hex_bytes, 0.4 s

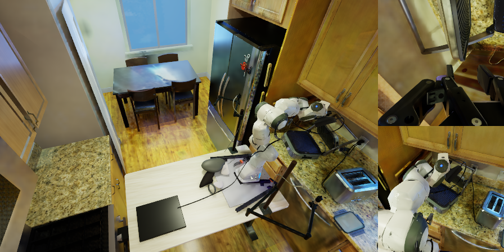R 1095 1005 1207, 64 64 43, -76 61 22, 33. Camera 1411, 0 67 74, 100 0 0

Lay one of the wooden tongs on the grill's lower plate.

207C745844784619AD99C
